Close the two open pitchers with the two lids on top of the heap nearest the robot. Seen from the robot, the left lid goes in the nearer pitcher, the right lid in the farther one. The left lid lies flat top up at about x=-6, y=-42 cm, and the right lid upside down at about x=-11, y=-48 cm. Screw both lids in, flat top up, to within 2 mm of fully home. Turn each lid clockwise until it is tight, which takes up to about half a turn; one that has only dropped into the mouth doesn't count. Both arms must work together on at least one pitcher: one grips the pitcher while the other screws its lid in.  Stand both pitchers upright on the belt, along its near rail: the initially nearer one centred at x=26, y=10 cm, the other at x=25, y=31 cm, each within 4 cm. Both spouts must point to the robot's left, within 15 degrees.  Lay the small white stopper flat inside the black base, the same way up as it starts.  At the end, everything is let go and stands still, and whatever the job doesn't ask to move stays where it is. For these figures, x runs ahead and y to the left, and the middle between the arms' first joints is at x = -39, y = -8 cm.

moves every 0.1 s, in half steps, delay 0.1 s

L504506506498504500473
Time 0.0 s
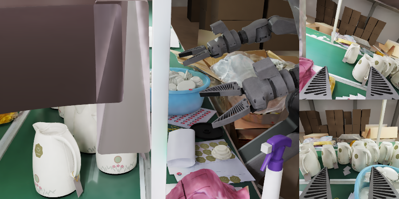C523 R535610621407536496496501600119e699572608 L542610494406535497485468594111e705569514

L507512512496508498472
L517528527492518496490e519478431
L524540539488526493500e520470407
L530548549486532493500
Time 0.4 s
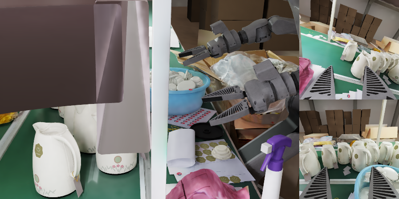C523 R535610621407536496496501600119e699572608 L545616500408538507497474597091e707567506

L532546553488534493500
L521532531492520496500
L519532531490520496500
L526540543486528493500e495488438
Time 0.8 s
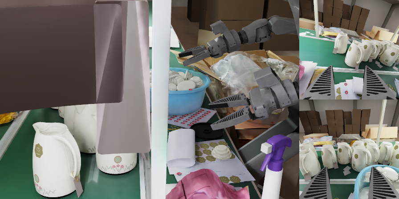C523 R535610621407536496496501600119e699572608 L550623508412543521513481597091e708564494

L521530531490520496500e494490450
L521530533490522496500
L526542543488530493500
L519532529492522496500
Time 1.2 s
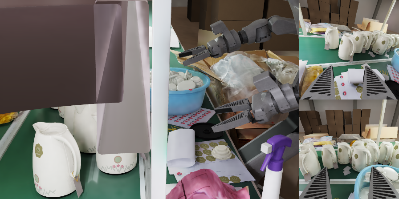C523 R535610621407536496496501600119e699572608 L554629515417547531528486595091e706563486

L521532529490520496500
L526542541486528495500
L519530533492522496500
L519528533492522496500
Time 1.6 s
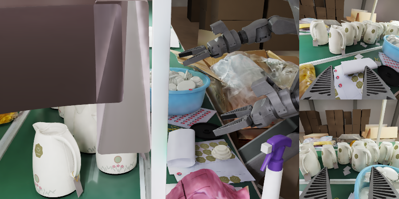C523 R535610621407536496496501600119e699572608 L558636522424552540542491590091e703563477

L526542541488528493500
L519532531490520496500
L519532531490520496500
L526542541488528493500
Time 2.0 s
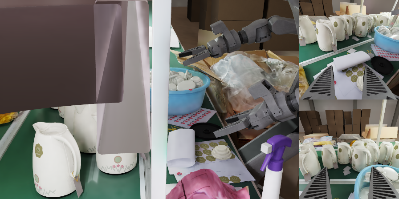C523 R535610621407536496496501600119e699572608 L563644530435558549558496582091e697565469

L521532531492522496500
L515526525492518498500
L519528529492520496500
L517526527492518496500
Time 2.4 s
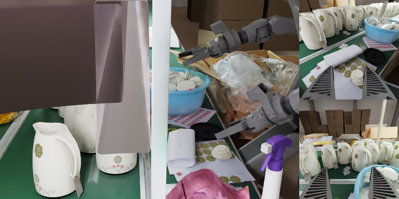C523 R535610621407536496496501600119e699572608 L567649536444562554568498573091e691567463

L511520517494512498500
L509516512494510498500
L509516512496510498500
L507514512496510500500
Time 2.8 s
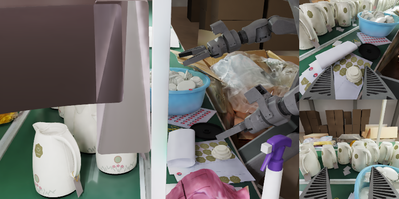C523 R535610621407536496496501600119e699572608 L569652539449565556573499568091e687569459

L506512508496508500500
L504508508498506500500
L504508504498504498500
L506508504496504498500
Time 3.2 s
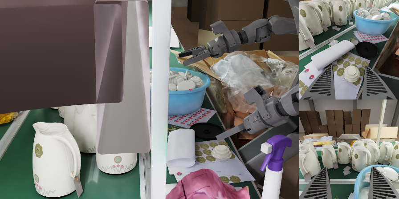C523 R535610621407536496496501600119e699572608 L570654541452566557576500565091e684570457

L506508508496506498500
L504506506
L500504502
hold
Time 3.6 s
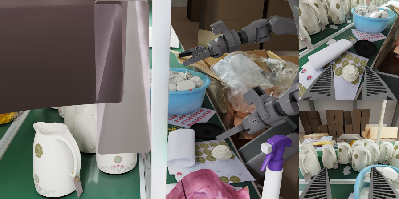C523 R535610621407536496496501600119e699572608 L571655542453567558577500563091e683571456

hold
hold
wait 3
R498502498502498496460 L502518504
R498502496502494494460 L502532508
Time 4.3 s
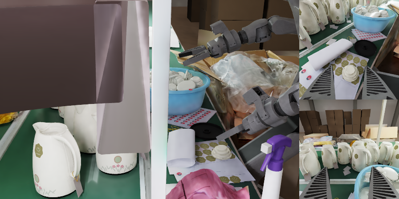C523 R535611621407537496496501600097e697574610 L571657542454568557578499563091e682572457

R494502492507486488475 L494548510
R491504486509482482500 L491562514
R491496486505488488500 L490538508
R489494485507484488500 L488528505
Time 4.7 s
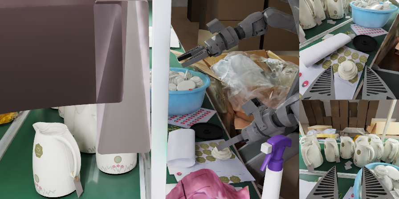C523 R534613620413548489485497599072e687587621 L571668545454568557578499563091e679577458

R489504483509478480500e376594673 L487536511
R485500477513474477500e306610678 L485534511
R487504481517470471500e278562720 L482524509
R485502485523466469500e261496752 L484516507
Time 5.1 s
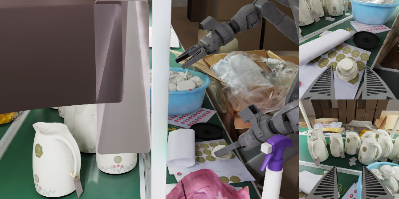C523 R532615615421558480474499597072e669596642 L570675547454568557578499563091e676581459

R488502491528462465500e264428766 L486512505
R490498498532456461500e262368770 L490504504
R488492505534454457500e261318754 L494500502
R484488509536454456500e266282714 L496498500500502502460
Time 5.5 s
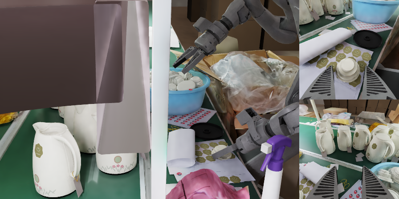C523 R533619609437571470456498590072e644586668 L569677548454568557578500563081e675583459

R475482511534458459500e281268658 L496496500500502502460
R471480511532464463500e307274602 L496496500500500502466
R474486503527466467500e337288555 L496498500500500502470
R474488503521474475500e369364518 L498498500500500502470
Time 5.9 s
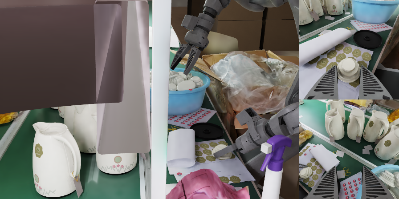C523 R532621608463588470436499577072e618563686 L568676548454567558578500562067e675583459

R474486505517482485500e394436497 L500498500500500500470
R470472501510488494500e412486490
R466464501508488496500e419500486
R464460500512470509500e436490489 L498480504
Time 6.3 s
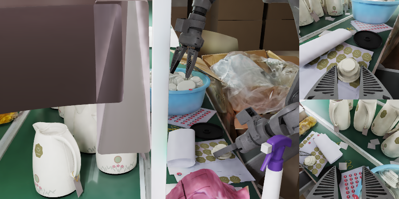C523 R532623609472592473429500571072e605553687 L568675548453567557578501563067e675582459

R466460497515450519500e464472498 L496458506
R478466497521436525500 L503442518
R500490498525422525500 L511436530502504498490
R508498496525426521500e542516504 L511450527
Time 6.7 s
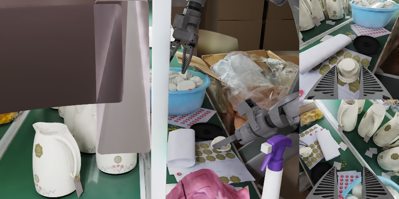C523 R525617608467590472414484549072e603551687 L568665551454567558579500562067e675581459

R526512499531410521500e562530505 L522472537500508500490
R534516501539394524500e572540503 L538484554500514500490
R546526508539402520500e568542503 L530488543500510500490
R553536520549388524500e568548501 L519494529500506500490
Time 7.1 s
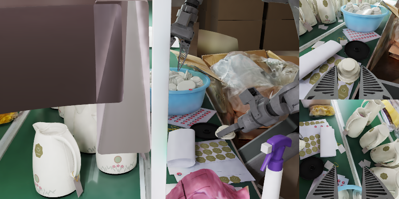C523 R522613605464588468407466513072e609554687 L574661560458567561583500556067e674581458

R553542526555376528500e562544499 L517498527500506500490
R547544530557374531500e546532500 L509500516
R535536532555372534500e524512501 L502500504
R523526527552370538500e504490502
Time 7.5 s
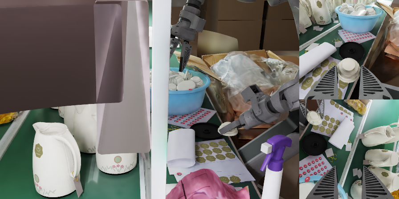C523 R527616605468589469433455441072e614558687 L576661563460567562584500554067e673582458

R517522525550368540500
R515516521550364540500
R515514517550362540500e448474500
R507500518548364542500e432484495
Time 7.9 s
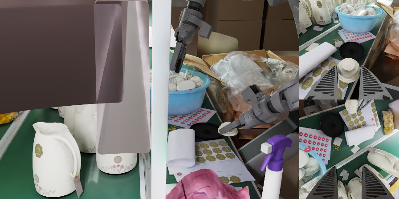C523 R530620606471590469487464408072e612557687 L576661563460567562584500554067e673582458

R495484518546366544500e419520480
R487474517538388540500e419538472
R482472507529410533500e431530473
R490480510517452517500e458500488
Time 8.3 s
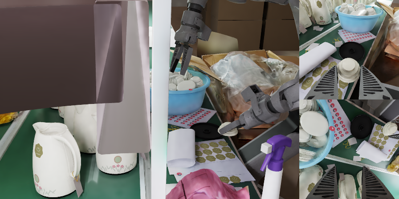C523 R531620609472591470560492420072e602558685 L576661563460567562584500554067e673582458

R503490518510488500500
R518504543514500491500
R523504561521500489500
R506490554516502495500
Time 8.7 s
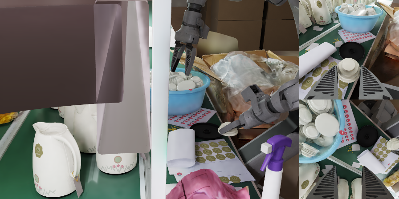C523 R538625616482596478562494422072e598555685 L576661563460567562584500554067e673582458

R496480554516502499500
R513494561518500491500
R507484562520500493500
R505480572522500493500
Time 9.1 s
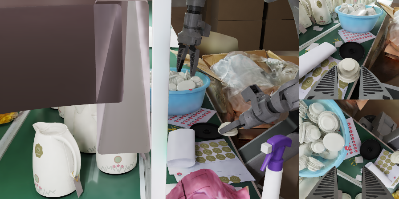C523 R543627626490599490561498420072e597545686 L576661563460567562584500554067e673582458

R512484581525500489500e488410497
R512484583525500489500e486398495
R516486599531500487500e484394493
R517488607533502487500e484398493
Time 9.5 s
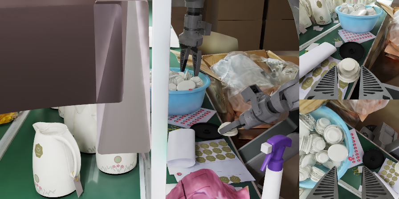C523 R548629632499600498561499421072e595536686 L576661563460567562584500554067e673582458

R511486605530502491500e484410491
R494480580522502497500e488430493
R476476539512500503500
R497496524508500498500
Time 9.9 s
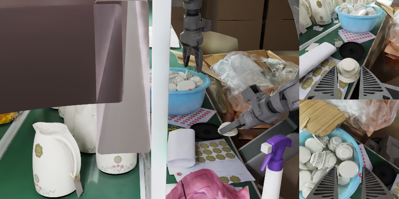C523 R551628648506599513561507421072e592524684 L576661563460567562584500554067e673582458

R507504522508500494500
R507502518506500496500e488468491
R509504514506500496500e492466494
R494494508
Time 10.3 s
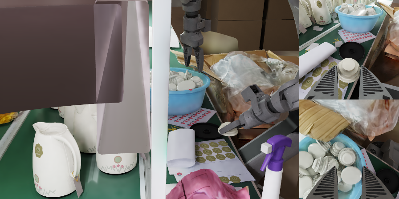C523 R553629651509598518561509421072e591521683 L576661563460567562584500554067e673582458

R498498506
R502500506502502498500e492472494
R504500510e488464489
R491496512504500500500
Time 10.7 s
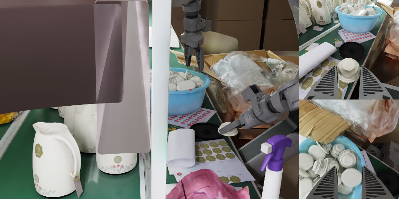C523 R555629653511598519561509421072e590517682 L576661563460567562584500554067e673582458

R494498508
R498500504
Re496490496
Re496490496
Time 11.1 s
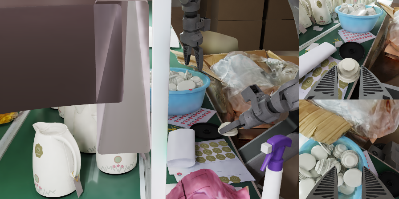C523 R555629654511597520560509421072e589514682 L576661563460567562584500554067e673582458

R494498500
R496500500
R496500500
hold
hold
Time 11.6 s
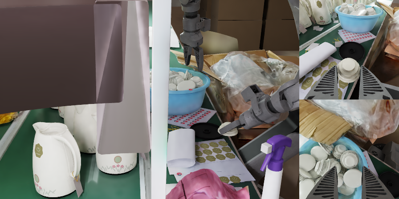C523 R554629654511597520560509421072e589514681 L576661563460567562584500554067e673582458

hold
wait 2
R506520506502500502500 L496502510500502500490
R509538512504500504500 L491504520500504502490
R517554517502500504500 L478508539500506504490
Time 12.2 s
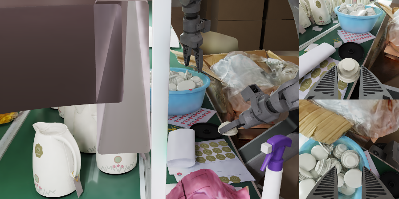C523 R554634656508597521561512421072e590516682 L576661567461567563585500552067e670586459

R519562517502500504500 L470514555500508504490
R518544509e514520509 L466508537500504506490
R514532505 L466506537500504506490
R508528506500500500500 L470512555500508506490
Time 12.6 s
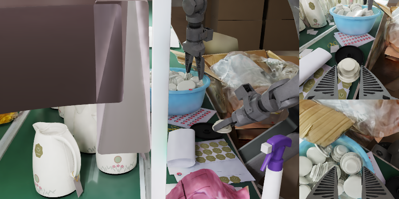C523 R556642658505597522560515422072e593521684 L572664578462566565588502548067e662594463

R512528505 L464512550500506506490
R512528503 L462514550500506506490
R510530504 L465518557500508506490
R508520504 L473510533500504504490
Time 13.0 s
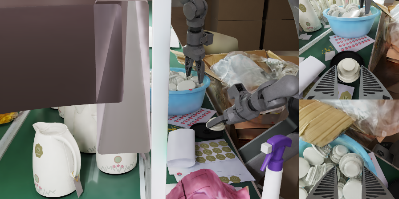C523 R557647659506597522561514422072e593523684 L566667588463564567590506544067e654601468

R506516502 L477510523500502502490
R504518502 L485520529500504502490
R506514498500500500494 L487526521
R508506496500500500494 L489526512
